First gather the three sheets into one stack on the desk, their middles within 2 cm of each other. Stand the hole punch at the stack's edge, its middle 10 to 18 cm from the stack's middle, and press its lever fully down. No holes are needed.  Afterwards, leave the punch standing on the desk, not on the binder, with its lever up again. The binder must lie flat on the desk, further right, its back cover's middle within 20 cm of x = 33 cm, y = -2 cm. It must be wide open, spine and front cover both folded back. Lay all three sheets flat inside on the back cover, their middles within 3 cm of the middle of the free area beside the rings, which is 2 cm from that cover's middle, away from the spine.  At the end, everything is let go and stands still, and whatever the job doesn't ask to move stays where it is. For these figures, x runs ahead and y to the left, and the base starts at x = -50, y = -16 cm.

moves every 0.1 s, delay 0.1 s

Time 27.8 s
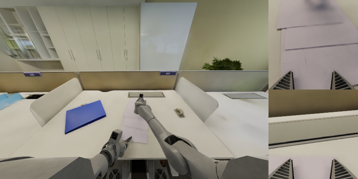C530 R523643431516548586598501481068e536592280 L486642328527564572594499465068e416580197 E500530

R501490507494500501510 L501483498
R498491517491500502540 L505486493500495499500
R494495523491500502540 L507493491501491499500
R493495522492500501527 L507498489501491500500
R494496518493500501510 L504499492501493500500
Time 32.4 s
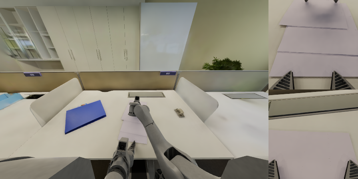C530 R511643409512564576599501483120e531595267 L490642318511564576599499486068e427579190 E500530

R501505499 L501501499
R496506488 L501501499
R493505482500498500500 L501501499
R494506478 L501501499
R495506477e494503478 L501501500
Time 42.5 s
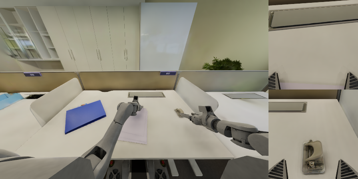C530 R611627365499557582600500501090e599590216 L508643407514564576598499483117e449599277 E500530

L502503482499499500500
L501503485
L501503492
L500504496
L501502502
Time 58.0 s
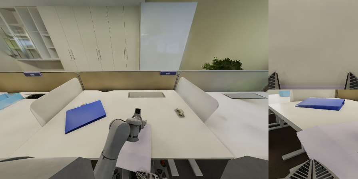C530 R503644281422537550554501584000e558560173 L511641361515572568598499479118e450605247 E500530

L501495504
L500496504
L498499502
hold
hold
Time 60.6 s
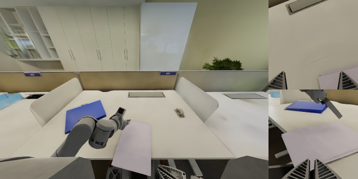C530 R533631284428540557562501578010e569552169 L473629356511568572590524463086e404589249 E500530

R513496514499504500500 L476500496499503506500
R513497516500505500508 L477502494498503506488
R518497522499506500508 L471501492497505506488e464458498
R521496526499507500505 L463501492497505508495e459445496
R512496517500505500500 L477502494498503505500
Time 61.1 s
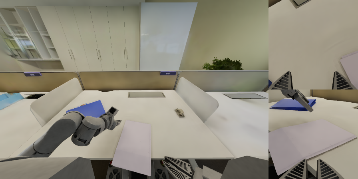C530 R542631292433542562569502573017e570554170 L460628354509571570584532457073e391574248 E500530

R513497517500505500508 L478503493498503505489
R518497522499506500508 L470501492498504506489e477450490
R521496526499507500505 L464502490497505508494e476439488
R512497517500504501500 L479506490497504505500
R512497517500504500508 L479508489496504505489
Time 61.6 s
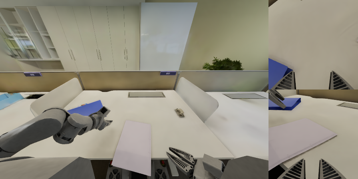C530 R550630302440543567575503566026e571557171 L446627351506574567577539450059e380551243 E500530

R518497521499506500508 L470504491496504506489e493467484
R520496525499507500505 L464507487495505508494e494466481
R512497517500505500500 L480511486496503505500
R512496517500505500508 L481512485496503504488
R517497521499506500508 L471503490497504505488
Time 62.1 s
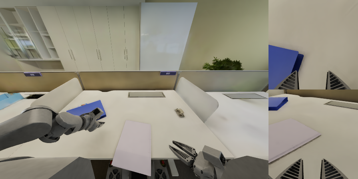C530 R558630309447545572581503558035e572561173 L433626349502576565570545445044e378540237 E500530

R520496525499507500505 L467507485495505506494
R511496517500504500500 L480511486495503504500e499483490
R512496517500504500508 L479511487495502504489
R518497521499506500508 L471504491496504506489
R520496525499507500505 L465505488496505507494
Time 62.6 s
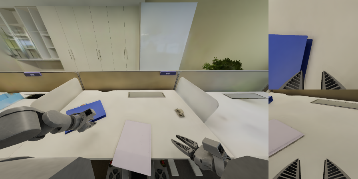C530 R569630320456548576587503548045e574567177 L416626346498579561560550437025e378531229 E500530

R511496517500504501500 L479508487496503503500
R511496517500504501509 L479509487496502503489
R517497521499506500508 L469502492497504506489
R520496525499507499505 L463504489497505507494
R511496517500504500500 L478507489497503504500
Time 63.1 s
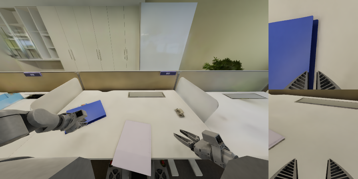C530 R577629329464550579592503540053e577573182 L403627342494582557551552431013e378524223 E500530

R511496517500504500508 L477507489497502504494
R517497521499506500508 L469503493497504506494
R519496526499506500505 L462504491496504506500
R510496518500503500500 L476505492497502504500e502504489
R511496517500504500508 L476506493498502504496e502508489
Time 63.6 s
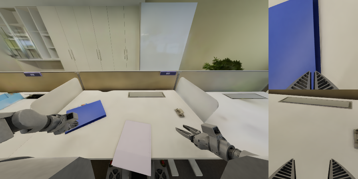C530 R585629337472552581595502532062e580580189 L390629338490584554542552426002e379520218 E500530

R517498520499506500508 L469502499499503504500
R520496525499507500505 L462505496499503505500
R511495518500504500500 L476506495499502503500
R511496517500504500508 L477507495498502503500e502507494
R516498521499506500508 L469508496498503504500e501510494
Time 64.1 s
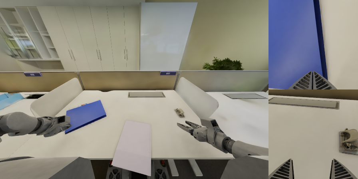C530 R594629346481554582598502522072e583587197 L375631337487584553535553423000e380522215 E500530

R520497525499507500505 L463507498499502504500
R511496517500504501500 L476505498
R511496517500504501508 L477507497499502503500
R516498520499505500508 L471510496498503504500
R517496523500505500505 L469511495498503504500e500507501
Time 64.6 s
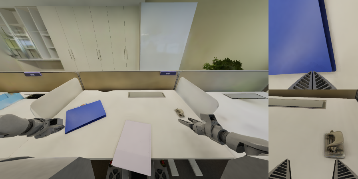C530 R603628355489555583599501512081e585592207 L361634336484584552529554421000e380524215 E500530

R511496518500504500500 L478508496498502503500e500508500
R508498515500503500509 L488508500
R506499514500503501508 L495511500
R505499513499503501505 L498511501
R503499511 L498509501
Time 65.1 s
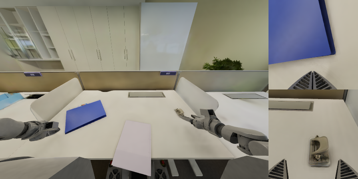C530 R609628361495556582600501505089e586596215 L356638335483585551528553420000e380525216 E500530

R501498509500501500500 L498507500
R500499507 L498506500
R499499506500501501500 L499505500
R501500506 L499505501
R500500506500501501500 L499505501
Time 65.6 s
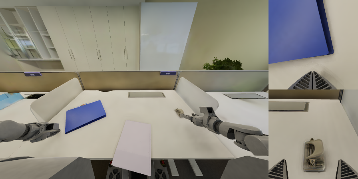C530 R612627364498557582600500503089e587597220 L355641335483584551528554420000e380526217 E500530

R499500506 L499505500
R498500505 L500504500
R497501503 L500502500
R495501501
R495500501
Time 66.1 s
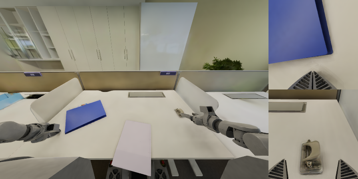C530 R613628365499557582600500502089e587598222 L355642335483584551528554420000e379527218 E500530

R495500501
R495500501
R495500501
R497500501
R498499501
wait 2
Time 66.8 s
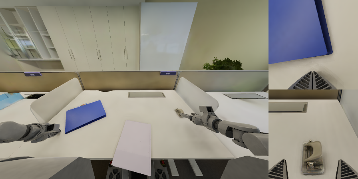C530 R612627365498556583600501502089e587598222 L355642335483584551527554420000e379527218 E500530

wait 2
L507501505
L514501510
L522499510
L527499508
L533500503
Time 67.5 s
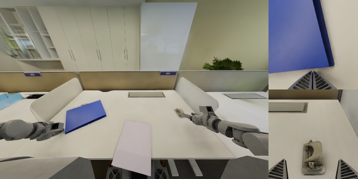C530 R612627365498556582600501502089e587598222 L362643338483584551527554420000e379527220 E500530

L536500501
L537501500
L537501501
L537500504
L537499506
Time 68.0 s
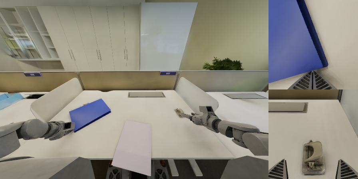C530 R612627365498556582600501502089e587598222 L382643339483584551527554420000e378528226 E500530

L536499508
L536499509
L533498510
L530497511e500508525
L528497512e501508526
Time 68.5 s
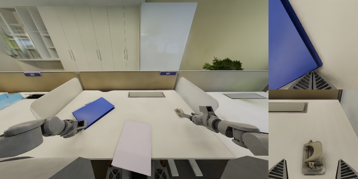C530 R612627365498556582600501502089e587598222 L397644341483585550527553420000e377530234 E500530

L527494517
L509489502503502501514
L491484485504503501506
L485499474504506499506
L485505481507510498500
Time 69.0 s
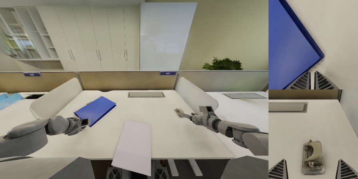C530 R612627365498557582600501502089e587598222 L400638343486580558522559423005e378531230 E500530

L483504487509512499506e511497441
L481502489510512499506
L481499493511511499509
L481498494511511499507
L482498495511512500509
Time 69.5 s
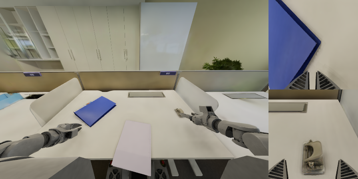C530 R612627365498557582600501502089e587598222 L392637341504565576504576435015e382531209 E500530

L482498495511513500507
L482498496511513500509e501509500
L483498497511512499506e498513508
L484494501512511499509
L486495501510511500507
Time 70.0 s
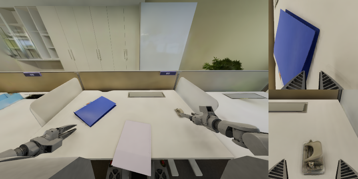C530 R612627365498557582600501502089e587598222 L384635339520550584493587451025e382533210 E500530

L490496502507508500500
L494499506505505500505
L497502507504504500505
L498501508503503500500
L498500508503503500500
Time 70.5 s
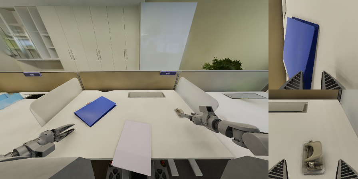C530 R612627365498557582600501502089e587598222 L381636340529542586489591460031e380537218 E500530

L499501507503503500500
L498501508503503500500
L498500507503503500500
L498498506
L499497504
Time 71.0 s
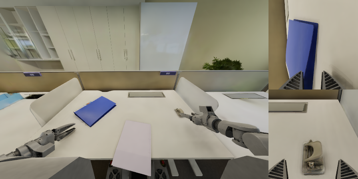C530 R612627365498557582600501502089e587598222 L381637343533538586487592464031e379540225 E500530

L501499501
L501499501
L500499501
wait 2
R500509507 L501501513
R500517514 L503503525
R504518518 L502502533
R506517519500500499500 L500500536501501501500
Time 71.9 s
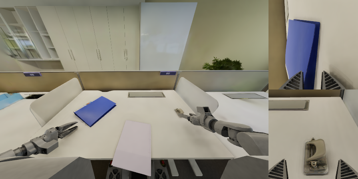C530 R610633369496557582600502503089e587599224 L383639349534539586487592463031e379542230 E500530

R505516517 L500498535
R505515515 L501494535e501511516
R504513512501500499496 L504495530e502513508
R504510509 L507495527
R503509507500500499494 L508497524
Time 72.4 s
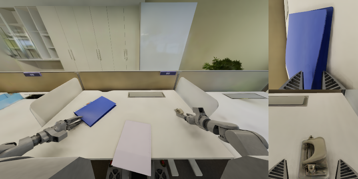C530 R611641375496557582600502503085e587600229 L385639363534539585486592463031e379547239 E500530

R502509506 L507496525
R502505504500500499482 L501485518506499494500
R501501502501500499483 L495475509511498488500e505522504
R501501501500500499477 L491474505512497486500e507527506
R501502500500500499485 L492476505512497485500
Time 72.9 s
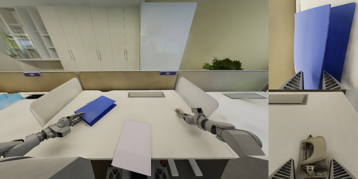C530 R611642377496557582600501504054e587600230 L385632369537522590501597475032e381554245 E500530

R502502499500500499494 L490478506512497485494
R502502499500500499495 L488477509512497484494
R501502499500500500495 L486477512503495484494
R500502499499500500495 L484475516495494485500
R500493499499500500505 L489485508490495486500
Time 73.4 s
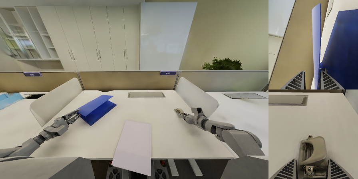C530 R612642377496556583600501504054e587600230 L379622373534507594527595483025e383561250 E500530

R500484499 L491492504488496486500
R501477501 L489494503487496487500
R501474503 L488494504487495487500
R501482503 L487497505487496487500
R501491503 L487503505485497488500
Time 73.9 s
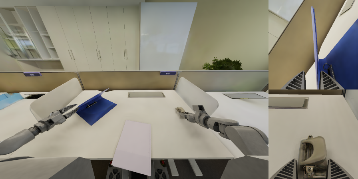C530 R611636376496558581600501504054e589600231 L372615377529519594554577467025e380552245 E500530

R502495502 L484499509486497488495
R502495502 L485498509486497488495
R501495502 L483497509486496488500e498488500
R501496502 L484498509486496488500e498492499
R501497502 L486502509488497487500
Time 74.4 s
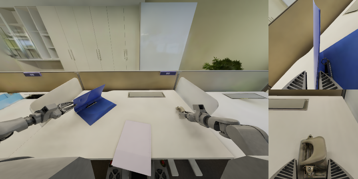C530 R612635377496558582600501504054e589600232 L365612381530533590570557456020e379545247 E500530

R501498501 L489501511491499489500
L488493514495499491500
L491490512498498494500e502509507
L494493511498498494492e502509505
L498502507496499494492
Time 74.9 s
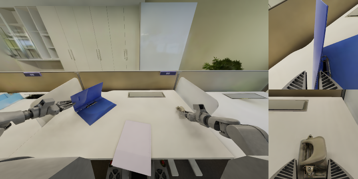C530 R612634377496557582600501504054e589600232 L362612386534538586578540451013e379547253 E500530

L497501508497499495500
L497499508498499495500
L497499507498499495500
L497499507497500495500
L497499507498500495500
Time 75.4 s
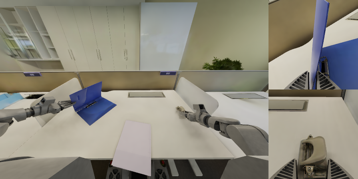C530 R612634377496557582600501504054e589600232 L361613388538540584580531449011e380549257 E500530

L497497506500499497488
L499498503500499499488
L500502500
L500503499
L500503499
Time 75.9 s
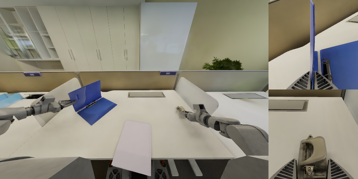C530 R612634377496557582600501504054e589600232 L361612389538539584581530450003e380550259 E500530

L500503499
L500502499
L500502499
L500502499
hold
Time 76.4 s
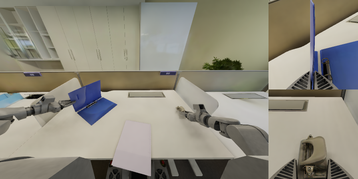C530 R612634377496557582600501504054e588600231 L361612389538539584581530450003e380548257 E500530

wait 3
R488500491 L510500494499498500498
R477500481500501500500 L520498487499497499498
R470504474499502500500 L530506479498497500498
R478507479 L524517480496499500498
R479506479499501500500 L525519478495499499498e499501467
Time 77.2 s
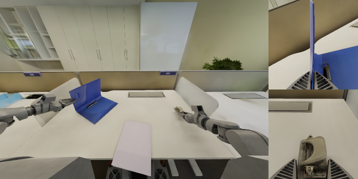C530 R602632370498556583600500502054e581600223 L368609386533538586584530455003e378543243 E500530

R476506476499502500500 L526510480497497499497e500504460
R470505473 L528508479499496498498
R481504480 L521513481498498499498
R481504480499502500500 L519508483498498499498
R476503477 L522504483499496500498
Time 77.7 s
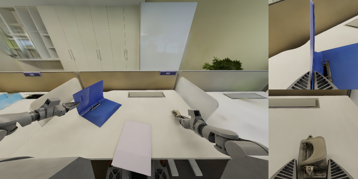C530 R592633361500556583600500499054e574598213 L378610379529539587586528458003e379543230 E500530

R470503474499502501500 L527504482499496499498
R482504481 L520505485
R482503481 L519504486499498500498
R477502477499502499500 L522501485500496500498
R471503473 L527501482500496499498
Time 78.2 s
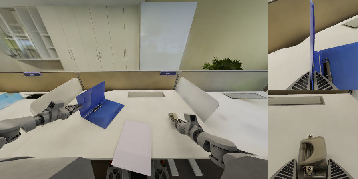C530 R578633350502556582600501497054e565591200 L390611371524539589589527464003e381542218 E500530

R482503480 L518501487
R482503480499502500500 L518501488500497500498
R476502477 L521501486500496500498
R472502474500502500500 L526501483500496499498
R483503481 L518501488e507504485
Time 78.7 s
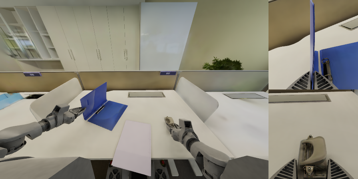C530 R567633340505556583600501494054e560581187 L401611365519540590592526469003e383543211 E500530

R482503480499501500500 L505500497501500494514e504509495
R477501477499502500500 L493499505502500490506
R472502473 L489498508502500488500
R482502481e504481486 L493494508503500492500
R481504481499501499500 L492493509503500491506
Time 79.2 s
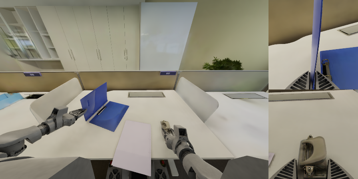C530 R556632331507556582600501491054e559570178 L399613366525535590594512470008e385547211 E500530

R475505478 L491494510503500487506
R473507477499501500500 L489494510504500487500
R476512480 L487493512504500485508
R476517484 L484492514505500482508
R480519487 L482493514503498482508
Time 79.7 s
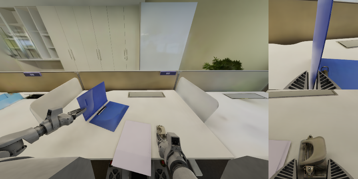C530 R545636323508557582599501489054e560564174 L394613369533525591594489469017e385553216 E500530

R484519491 L482493512500497482505
R491515496 L485498508497497482505
R496511500 L486501506496497482500
R499505501500500499514 L487502506495496481500e501510509
R500503500500500499505 L487502506495496481500e501509509
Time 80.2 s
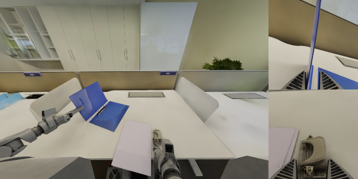C530 R541643320508557582599501489059e559564174 L386614372535519592586454477022e384558223 E500530

R500502499500500500510 L486500506496496481500
R499501500500500500506 L486501506495496482500
R499501499499500500505 L487502506495497482505
R499502498 L487503506495497481505
R499494499 L484506507494495482500
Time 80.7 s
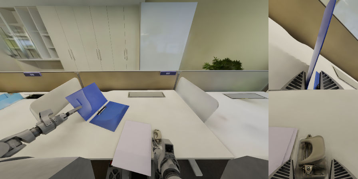C530 R541643320509557582599501489066e559564174 L379616374535516592568428487026e384560227 E500530

R498487499 L483508508493494484500
R499483499 L483511508492493484500
R500484498 L483511507491493484500
R502484499500500499493 L485512507491494484500
R503484499500500499493 L485512507491494484500
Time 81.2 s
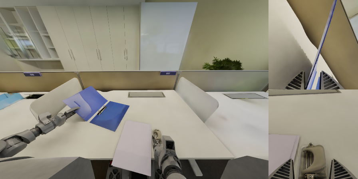C530 R541634321509556582599501489061e559563174 L371624377529522593542409508026e384562236 E500530

R510490506499500500460 L486513507491494484505
R517496513499500500460 L487513507491494484505
R511499510500500500461 L487515507491494486500
R501499504500499500485 L486515507491494487500
R498500501 L487516505492495489500
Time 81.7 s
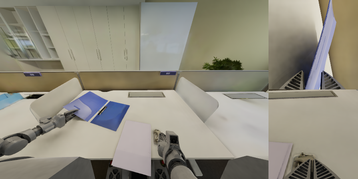C530 R546632324509557582599500489000e558565175 L365635378526532591515405529029e383562244 E500530

L487514505493496492500
L487505491496497496500
L487495477
Re495498499 L491501472
Re495497499 L498497470499500500505
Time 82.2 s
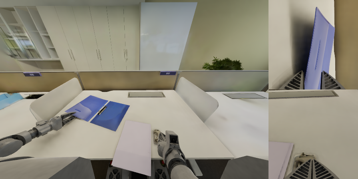C530 R545632325508557582600501490000e558565175 L359638371525535590509406534030e383561244 E500530

R502501499 L501489469500500500505
R501501498 L504497468
L505498475498500500509
L506493483499500500509
L506493487499500500505
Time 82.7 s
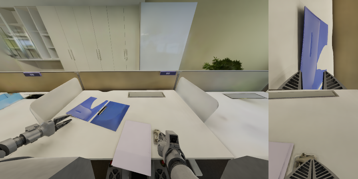C530 R546632325508557582599500490000e558564175 L362631360526534590509406533040e383559231 E500530

L505495490
L503495492
L502496494
L501496496
L500496497
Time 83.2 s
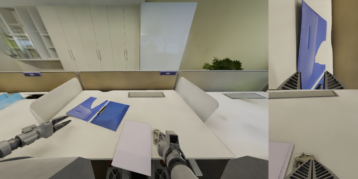C530 R546632325508557582599500490000e557564175 L365628356527535590509406534040e384558223 E500530

L499496497
L499496497
L499496497
L498497498
L497499500
